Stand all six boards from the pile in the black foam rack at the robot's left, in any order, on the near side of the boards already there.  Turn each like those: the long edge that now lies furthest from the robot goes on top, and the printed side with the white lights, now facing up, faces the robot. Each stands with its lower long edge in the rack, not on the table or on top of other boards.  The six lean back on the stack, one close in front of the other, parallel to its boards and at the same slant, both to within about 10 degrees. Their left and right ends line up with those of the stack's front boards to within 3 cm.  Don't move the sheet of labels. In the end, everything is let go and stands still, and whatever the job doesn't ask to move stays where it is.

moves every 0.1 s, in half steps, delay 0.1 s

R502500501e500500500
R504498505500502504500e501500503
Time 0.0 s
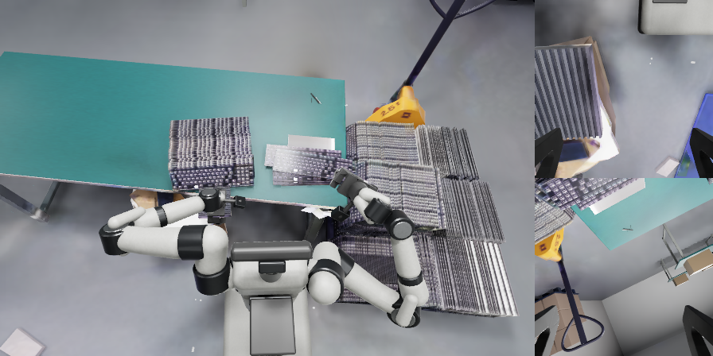C561 R564718372494563577413459527089e602743278 L454791368499600498506498400090e403703314

R507496511499504509500e502502508
R510494518500504512500e505502515
R515490525499506513500e505502519
R516488531499506518500e507502523
R519486535498508522500e508502526
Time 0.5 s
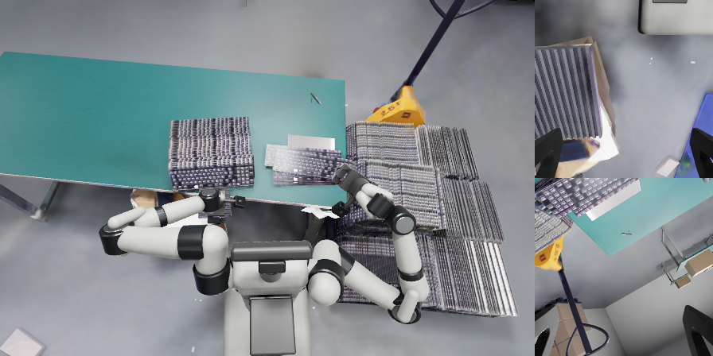C561 R566718376490564576417453529089e603743281 L454791368499600498506498400090e403703314

R518490539497508524500e508502529
R520488545497510524500e510500534
R520488547494510525500e509500538
R517490550493510526500e510498541
R516494554492510528500e509496543
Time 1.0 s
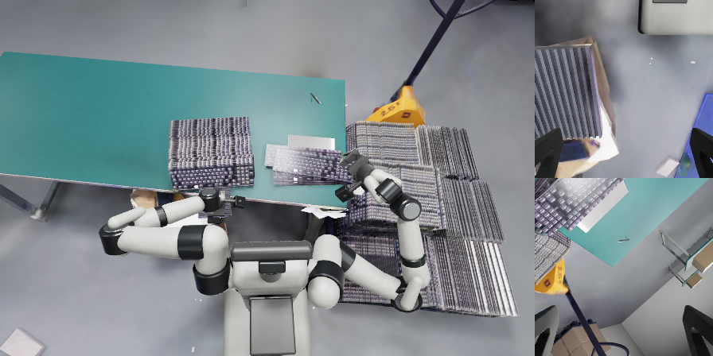C561 R569718386481565573429439536089e605743288 L454791368499600498506498400090e403703314

R513498555491510527500e509494543
R511498558488510528500e509492547
R506500560486510527500e508490549
R503504560484510526500e508486549
R497506559484510523500e506484548
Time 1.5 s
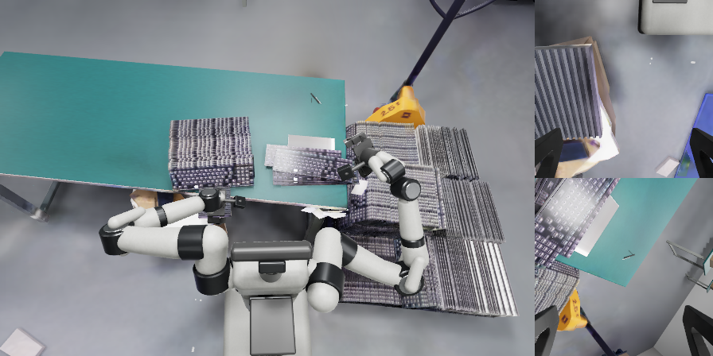C561 R570721401469569565451429551089e607742301 L454791368499600498506498400090e403703314

R494512557482510522500e504482547
R488514554481510519500e502478546
R485518552480512518500e502476546
R480520549479510515500e501474545
R478524543477510512500e500470542
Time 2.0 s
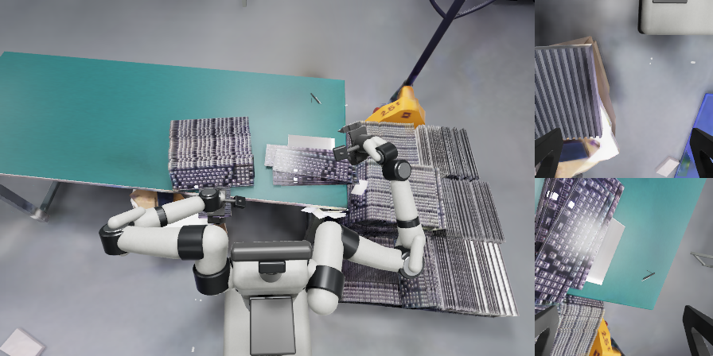C561 R565728414460574553468434568089e608738312 L454791368499600498506498400090e403703314

R479526539478512510500e499470539
R478528533478512505500e499468537
R477532526477510503500e497468536
R479532520478510501500e495466532
R482532515478512498500e495466527
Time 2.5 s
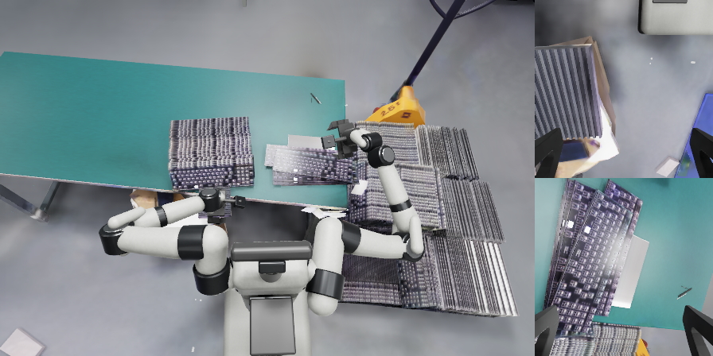C561 R557739422458582538477450584089e608731322 L454791368499600498506498400090e403703314

R484534511479512496500e494468525
R487534506482510496500e494468522
R490532501483510494500e494470517
R496532500484512492500e495470516
R499528497485512491500e493472515
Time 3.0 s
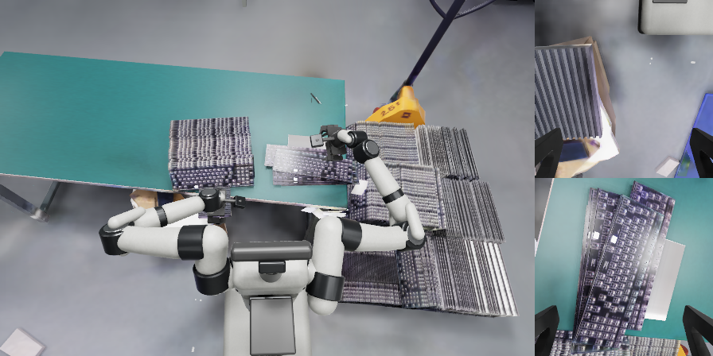C561 R552750422463590523483469593089e606724327 L454791368499600498506498400090e403703314

R502526497486510492500e495474511
R503524495488508493500e495476509
R504520493491508492500e496480507
R508516495492508493500e497482505
R508512498494508494500e498486503
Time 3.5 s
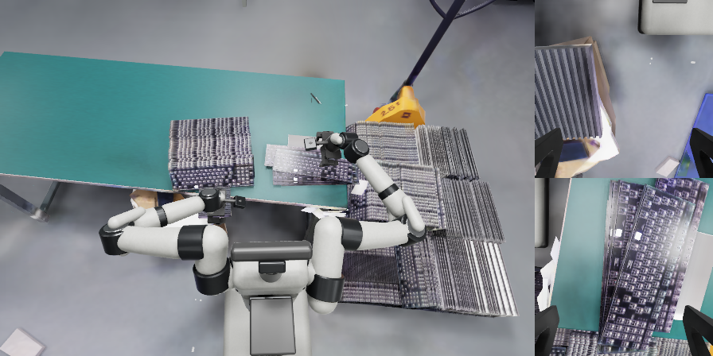C561 R550758419470594514486482597089e605718330 L454791368499600498506498400090e403703314

R510508499496508495500e498490503
R508504502498504496500e499494502
R507500504e500496500
R507500504
R505498503
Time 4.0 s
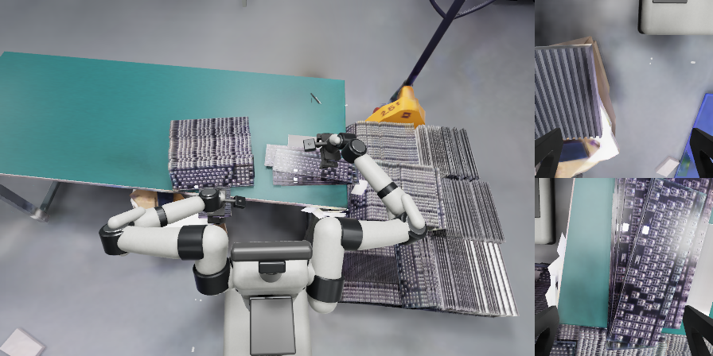C561 R551760418473596512489485598089e605716330 L454791368499600498506498400090e403703314

R505500503
R503500502
R504500500
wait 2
R494514517507504497493 L504492505
R491528534512506496493 L507484511
R479552562520508494479 L513466524500500500495
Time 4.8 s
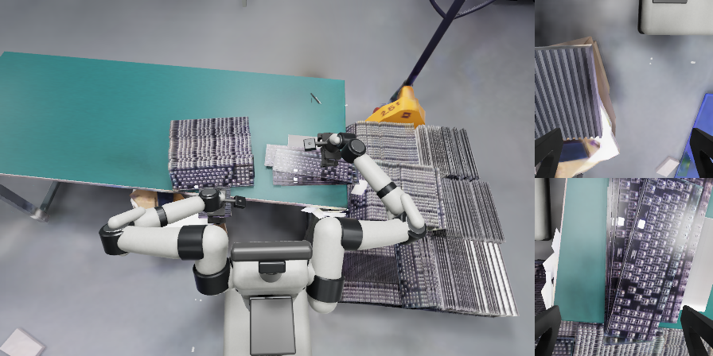C561 R552761421476596515490482598084e603718332 L454791369500600497506498400090e403702314

R473566582527510491483 L518450532502498501495
R465574589529510492474 L521442539503498499492e519466523
R462568589530508493484 L523440540503498499495e522462525
R466570591530510493474 L523436547504500500492
R467574590530510493484 L525438543504500500495
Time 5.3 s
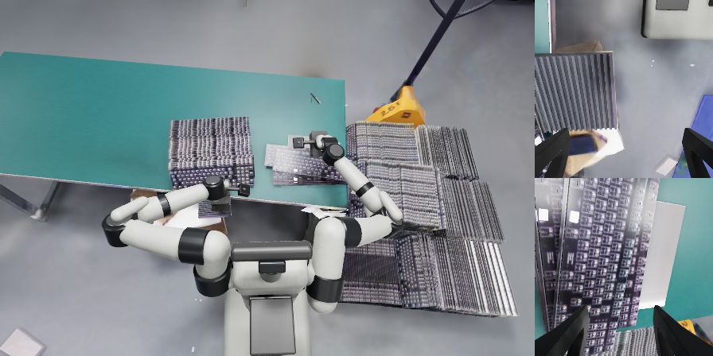C561 R547777442487591540496459591042e593731341 L459779376500600498507498400078e406697319

R463574588529510492474 L522442537502500501493
R461574587529510492484 L523444535
R460568577525508494484 L524440541500498500493
R460566562521506496494 L524438541503498499495e526470523
R471560536513502498494 L523442535503498499493e525468520
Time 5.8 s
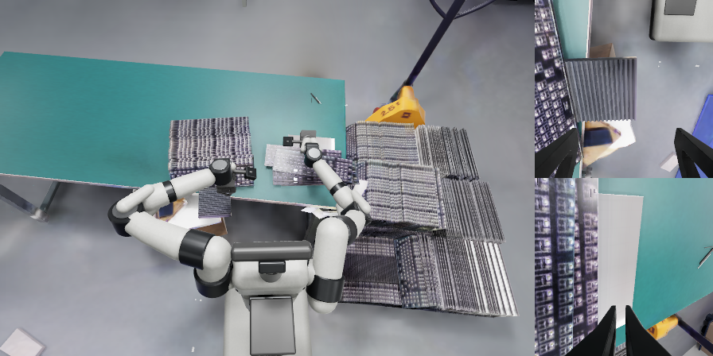C561 R542796464500579561500439579003e575744350 L464765386500600500508500400066e410693325

R480556514 L523442535
R492542505 L519462523
R501532503 L513472517
R495514501 L506488506
R492502502 L503494502
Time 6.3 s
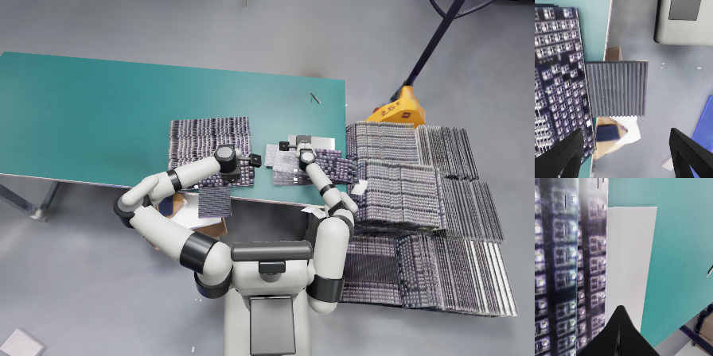C561 R540807467501577564500436577000e566748352 L468755392500600501508501400061e415688329

R496496502
R496496502
R498496503
R498496503
hold
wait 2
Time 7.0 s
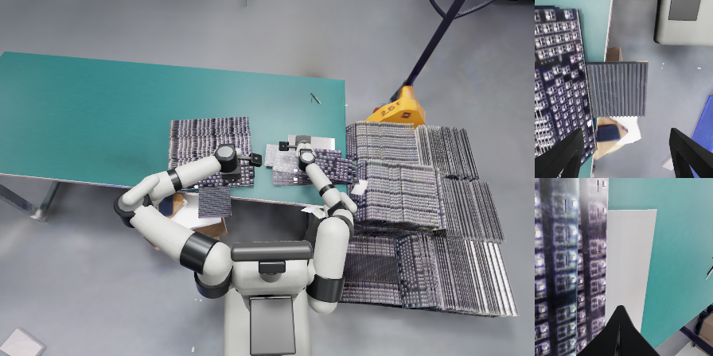C561 R540807467501577564500436577000e565749353 L469755392500600500508500400061e415688329

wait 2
R498510499
R497520501
R495540497
R495550497
R493546496
R494534499
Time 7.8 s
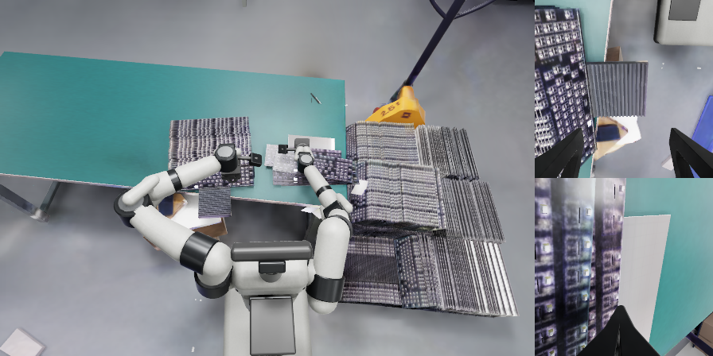C561 R539814467501576564500436576000e562750353 L469754392500600500508500400061e415688329

R496518500
R498514499
R506506494
R510506487
R518506483
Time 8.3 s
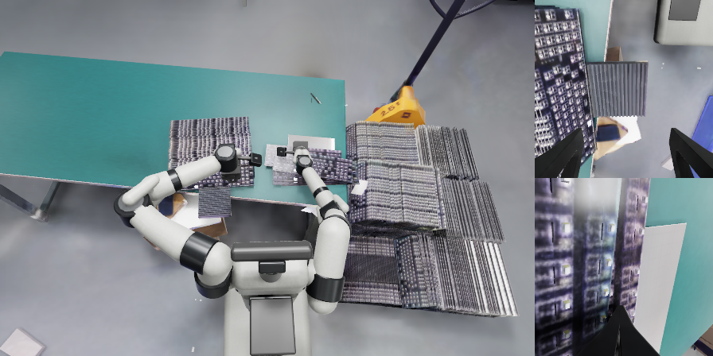C561 R537817467500576565499435576000e559751353 L469754392500600500508500400061e415688329

R529512475497500498500
R530512474
R527512474494500499500
R527514474493502500500
R527514472493502500500
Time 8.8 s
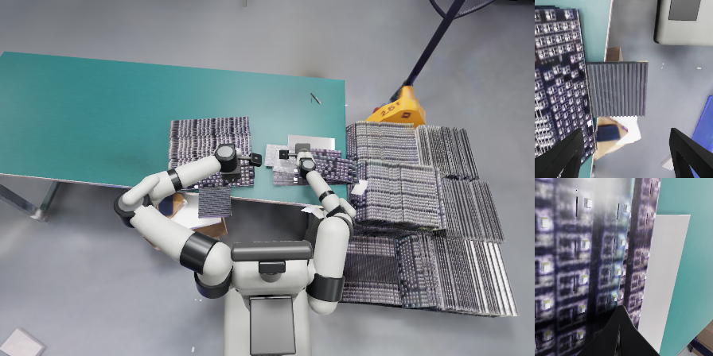C561 R540817463498575566498434575000e566753350 L469754392500600500508500400061e415688329

R528514470494500499500
R528516470492500498500
R528514473492500498500
R524514475494502499500
R520508479494502499500
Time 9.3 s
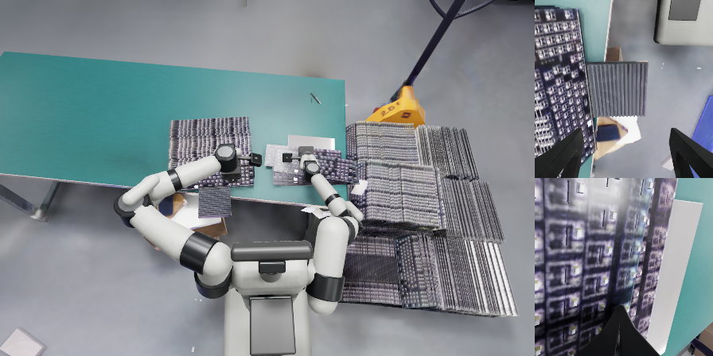C561 R544817459498577564497436576000e572753346 L469754392500600500508500400061e415688329

R514500485494502499500
R508482495493502500500
R502468504493502500500
R492460525488504500500
R483456548484506500500
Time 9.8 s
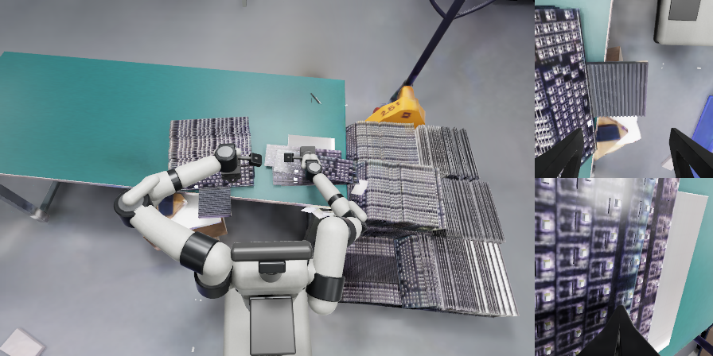C561 R545815458499580560497440580000e573752347 L469754392500600500508500400061e415688329

R476464544487506502500
R469468535493502500500
R483486516
hold
R503504495
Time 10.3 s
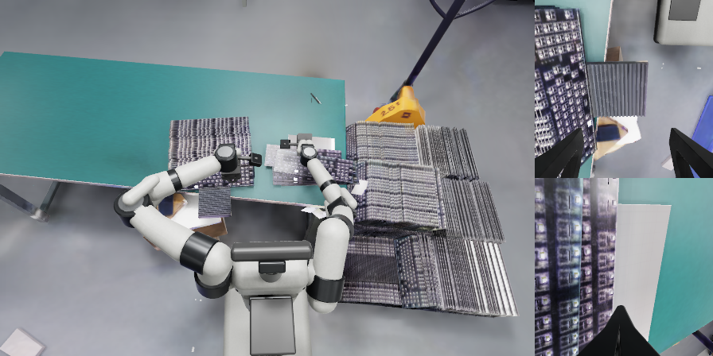C561 R541807466501584555500445584000e565745355 L469754392500600500508500400061e415688329

R505504496
R507504497
R505502499
R504502498
hold
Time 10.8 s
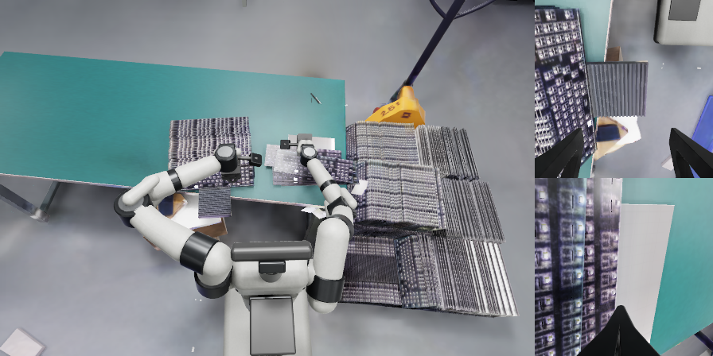C561 R541808466501584554500446584000e565745355 L469754392500600500508500400061e415688329

hold
hold
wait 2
R505500499 L512510514504502500494
R508500498 L526520530507504500494
R521502496500502500500 L550536556514508499487
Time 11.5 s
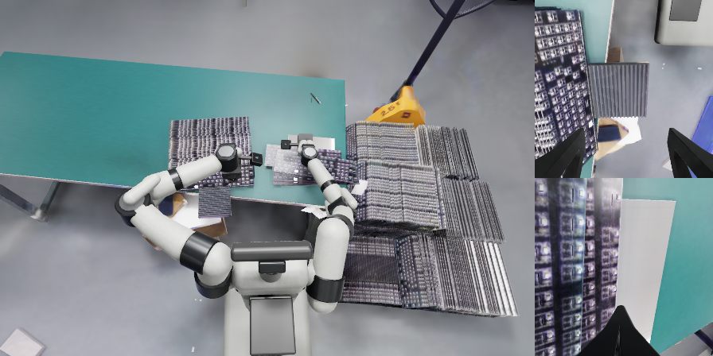C561 R542807466502584554500446584000e565745354 L470755394500600502507502400056e416689331

R527504493499504502500 L563550569517508499491
R536506491499506502500 L575554573519510500486
R543506491499506502500 L576554572519512500491
R542506493500506500500 L575554573519512500486
R542504493500506500500 L576560572517512499491
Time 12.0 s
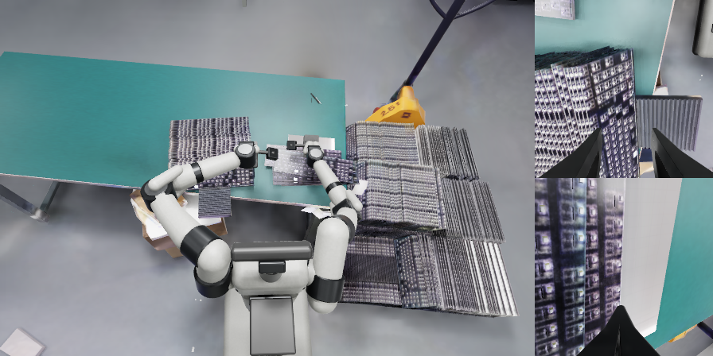C561 R549808464503584553502447584000e569745353 L483764411500599516502516401035e425699344

R537504492501506503500 L578562571517512499486
R539502493501506503500 L578562571517514499491
R544504494502506501500 L562570568520514498490
R541504494502506501500 L541576563520512498495
R539502493502506501500 L523586558520510498495
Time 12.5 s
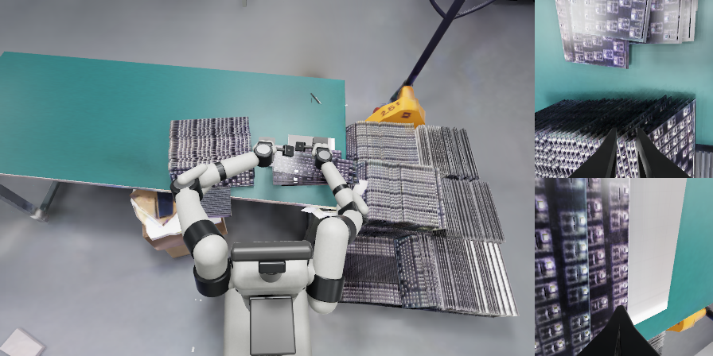C561 R560809462505585553507447585000e574746350 L500779432503594534492534406012e441714355

R538502495502506501500 L513588559521508496500
R537502497502506501500 L512586557519508495500
R534502495502506501500 L514586553519510495500
R521502496 L515578533514508497494
R513502498 L513572513507504497494
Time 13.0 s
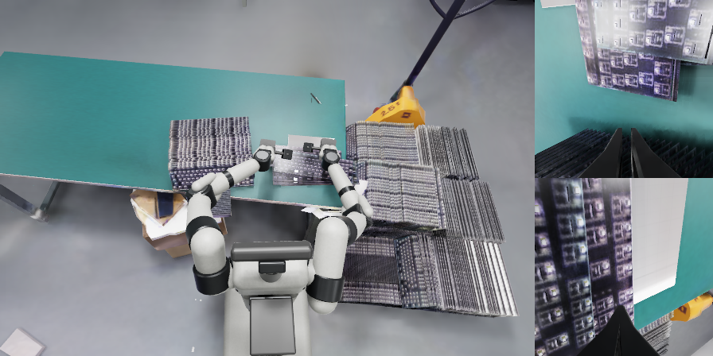C561 R569810460508585552511447584000e577745348 L501799447506587549487550414003e448729356

L514550504
L511534502
L509514501
L505506499
L505502499
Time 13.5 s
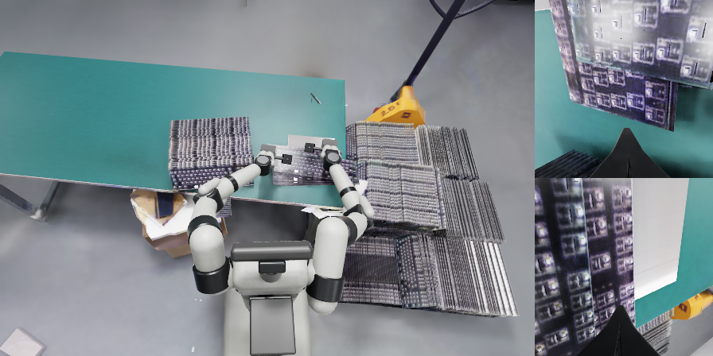C561 R570810460508585553511447584000e578746348 L502809448508586550487551415000e453735356

L504502500
hold
L505502499
L505502499
hold
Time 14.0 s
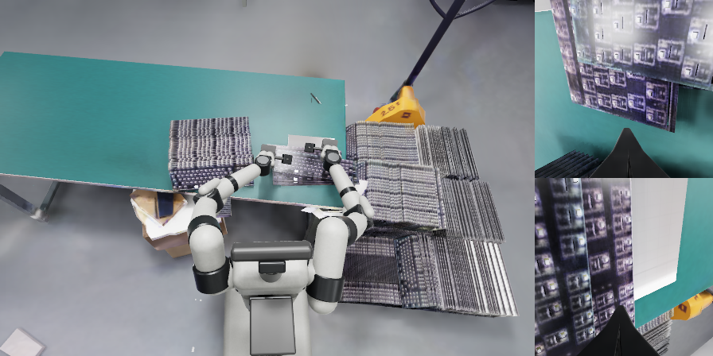C561 R570810460508585553511447584000e578746348 L502809449508586551487551415000e453735356

hold
hold
R500506500 L503512499
R502512501 L503522499
R501524503 L504536498
R495532504 L503542499
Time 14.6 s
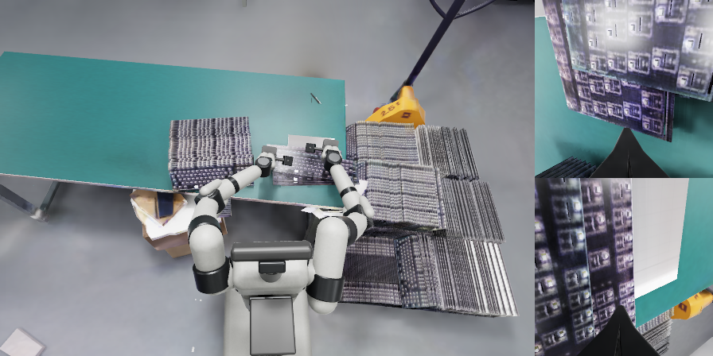C561 R572811460508584553512446584000e578746348 L503812448508585551486552416000e454736355

R488530504 L504534498
R489524503 L505524496
R492518502 L503514495
R493516500 L498514492
R493516496 L496514491
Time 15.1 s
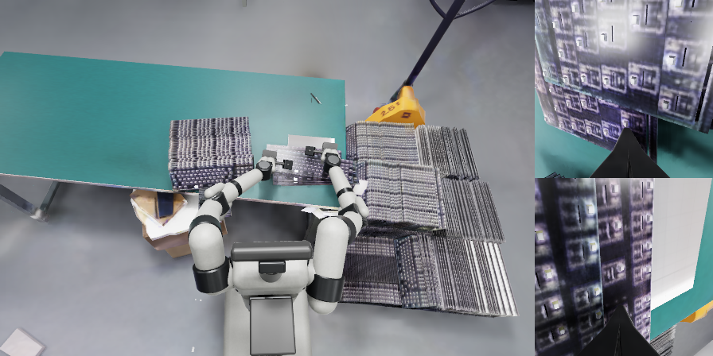C561 R572818461508585553512447584000e574747349 L504818448509585551486552416000e457739355

R494516491 L497514489
R495514490 L496514488
R494516487 L495514490
R495514490 L495514490
R492514490 L496512491
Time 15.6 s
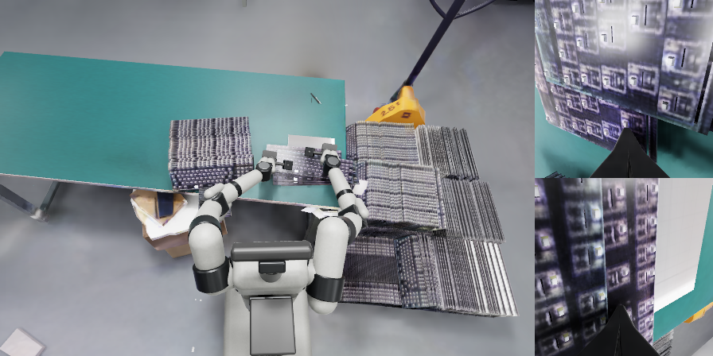C561 R571818461507583555512445583000e574748349 L504818448509585553486553417000e457740355

R494514491 L496512491
R492514490 L496512491
R494514491 L496512491
R494514491 L498510492
R498512492 L498510492
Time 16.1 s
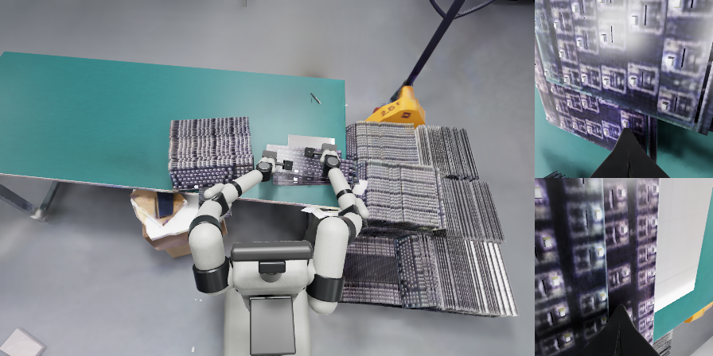C561 R571818461508583555511445583000e574748349 L504818448509584553486554417000e457740355

R498512492 L498510492
R495512492 L500508493
R497512493 L499508495
R497510493 L499508495
R497510493 L499508495
R497510493 L499508495
R497510493 L499508495
R497510493 L499508495
R497510493 L499508495
R498512492 L501510491
R501514491 L502510489
R504516486 L507512485
R508516484496500500500 L510514480
R508518479494498499500 L514514473494498499500
R512518477493498500500 L517516468494498499500
R515518472492498502500 L520516463493500500500
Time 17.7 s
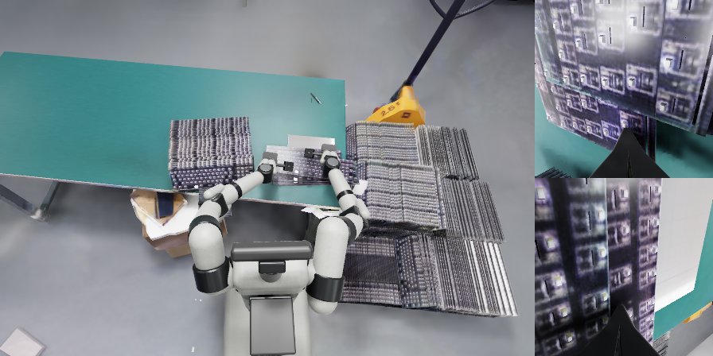C561 R571818460508583555510445583000e575749348 L505818446507584554488554417000e456741354

R519518469493500500500 L521516461492500498500
R521518469493500500500 L520516459490500497500
R519518469493500500500 L522516457491500499500
R521518469493500500500 L519516458491498499500
R521518469493500500500 L519514460492498498500
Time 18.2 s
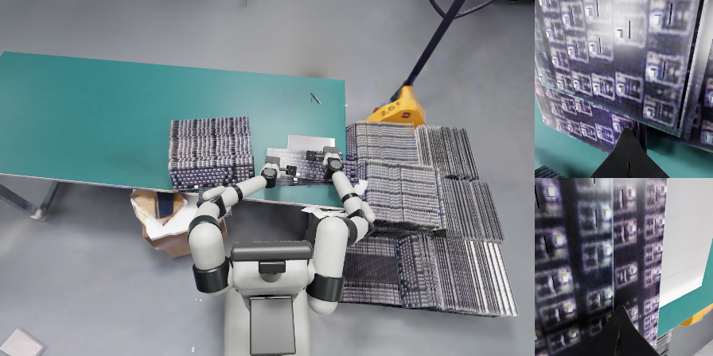C561 R573818456505584554508446584000e580749345 L507818440505585553489553416000e454742353

R521518469493498500500 L519516460492498498500
R524518468493498500500 L519514460491500499500
R526518469492500498500 L519514460491500499500
R526518469492500498500 L517514461492500498500
R523520470491500499500 L516512463494498499500
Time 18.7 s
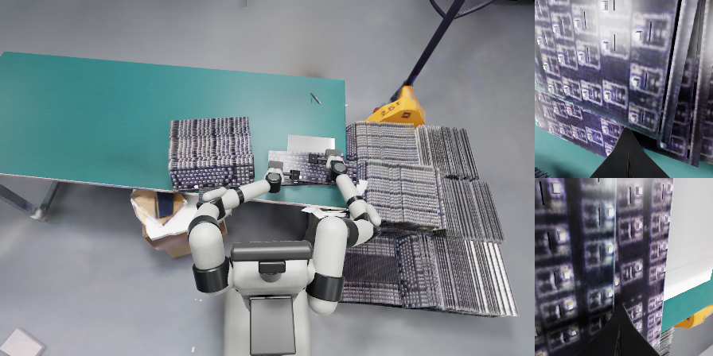C561 R575818452504585553506447584000e584748341 L511819434505586551491551415000e454743352

R523518470493500500500 L516514463493498500500
R524518468494500499500 L517512464494498499500
R522518467494500499500 L518508466494500499500
R522518471494500499500 L517510468494500499500
R520518475492500498500 L517510473492500498500
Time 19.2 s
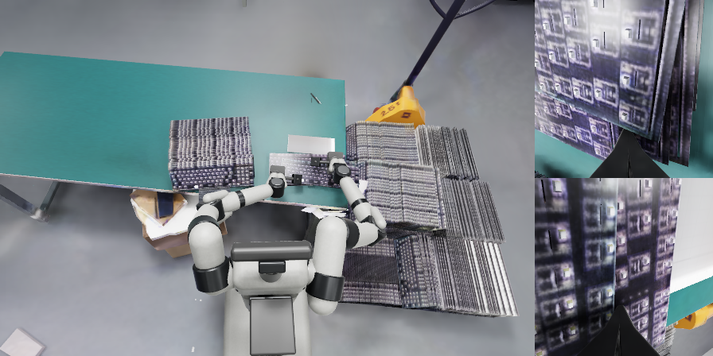C561 R577818449502585552504448585000e588747339 L513819428503586550493551414000e454744352

R517516480494502499500 L514506478494500499500
R516512482493502500500 L511502481494502499500
R514504488493502500500 L509494489494502499500
R511496493494502499500 L507484497
R510476495 L506466501
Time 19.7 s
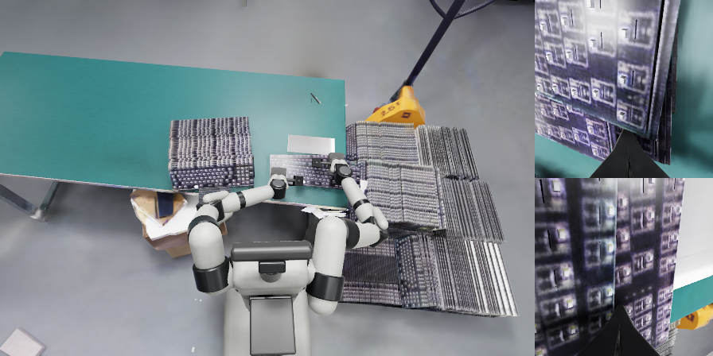C561 R578818447502586551504449586000e590746337 L514819425503588548494548413000e453744352

R510458499 L504446509
R508442498498500499500 L502426513502502497514
R505432499 L496412514502502492506
R501438482496500500500 L486410503498502485508
R502446471491500499500 L478406498494502480500
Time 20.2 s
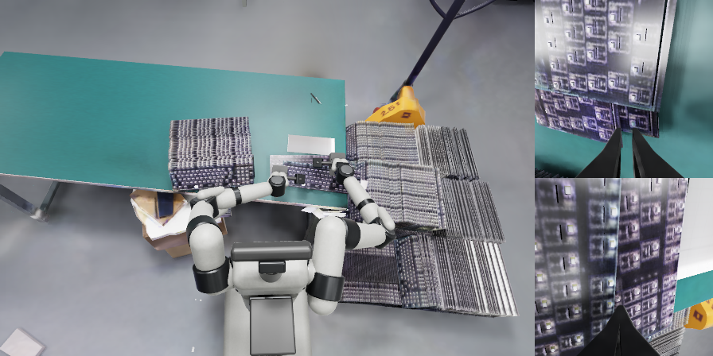C561 R578814443502589545504454589000e593743336 L516811421507590543493544410008e449739352

R501454463489498498500 L473402495492504479509
R500458462489498498500 L477400491491506476507
R500466465491500499500 L483402490491508473511
R498472468494500499500 L482408491491506473508
R498476468494500499500 L483410490488506469513
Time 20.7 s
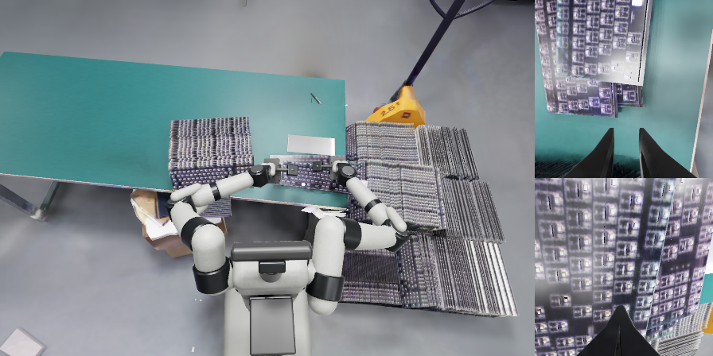C561 R575808430501594533503467594000e600735331 L511790414531591529498531405019e431731348

R496478467494500499500 L487410487486508466510
R495480469494500499500 L486418484485510467514
R495482466494500499500 L486422484485508467509
R495482466494498499500 L489420484485508467513
R495482469496498500500 L490420485485508467509
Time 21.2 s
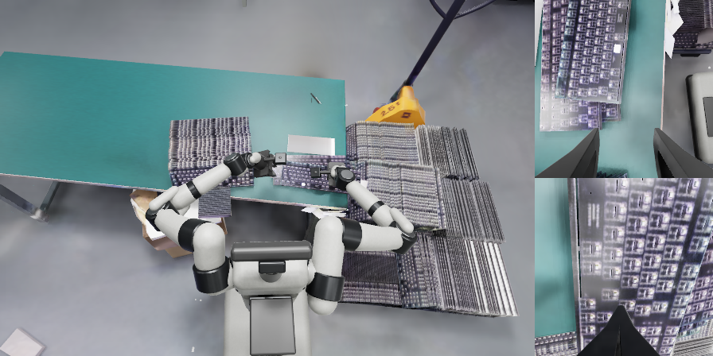C561 R573807419501597525502475597000e603730328 L509772408559580511498515401040e419729340

R496482467494500499500 L490418482485508467514
R495484466493500500500 L490416482486508466509
R497482477 L491434488492508474509
R502482489499500497500 L494452494496506484505
R503484499 L498468499500502493500
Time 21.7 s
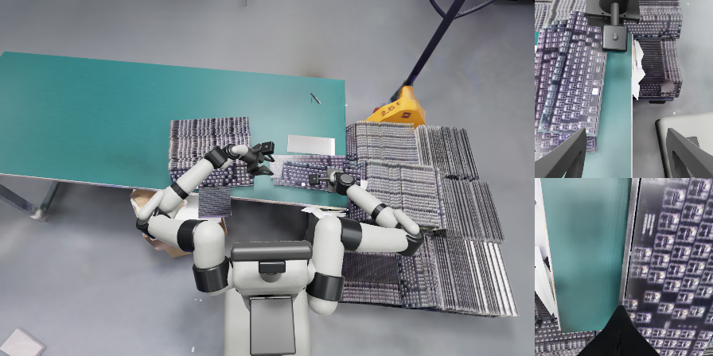C561 R571807409500599517501483599000e606726325 L507756402578562495493500400057e413730335

R499482509 L498476508
R504478516 L499482509507500500500
R504480516 L498482511507500500500
R505480515 L498482511507500500500
R505480515 L498480511507500500500
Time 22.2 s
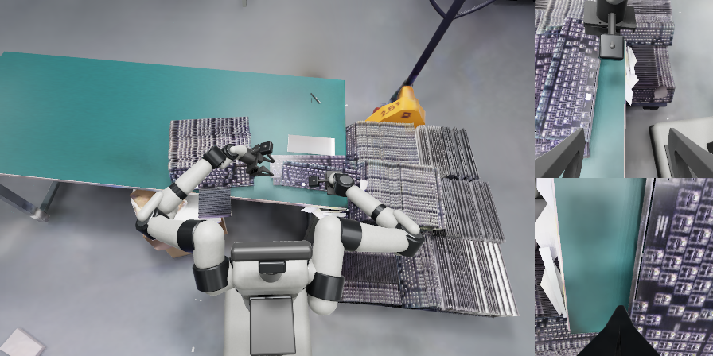C561 R570808407500599515502485599000e606726325 L507755401580560493493498400059e412730335

R504484512 L500486507
R503488511 L500490504
R501494505 L501492503
R501496503 L502494501
hold
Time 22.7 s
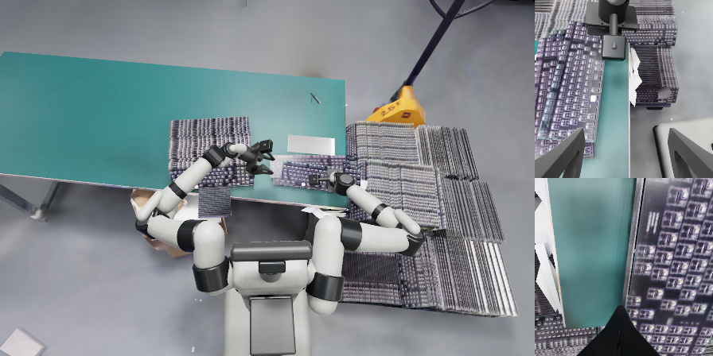C561 R571806408501599517501483599000e606725325 L507753402580560494493500400059e412730335

hold
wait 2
R505512499499502502500
R509522496499504502500
R519542493500508500500
R521560485499508502500
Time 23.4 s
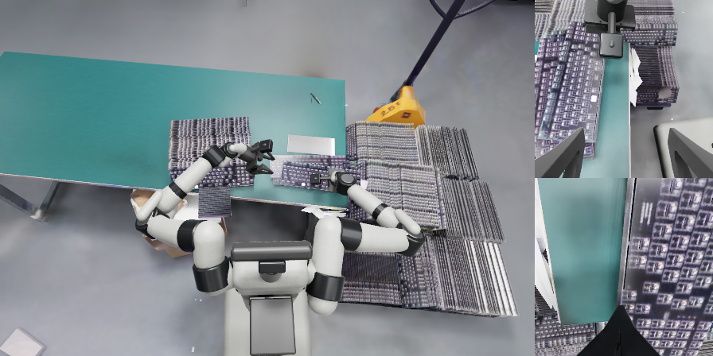C561 R573807409502598518503482598000e606726324 L507753402580560494492500400059e412730335

R521564485499508502500
R516558489498506503500
R500546500
R494538506
R487522513
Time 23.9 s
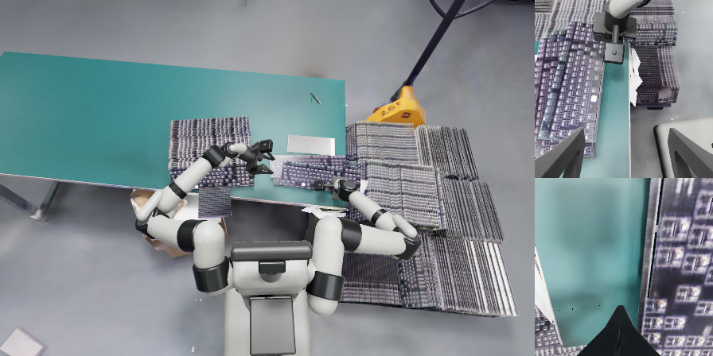C561 R579820407503599517509483598000e605731324 L507753402580560494492500400059e412730335

R486512519
R485506524
R485504524499496502500
R484494526
R485490524
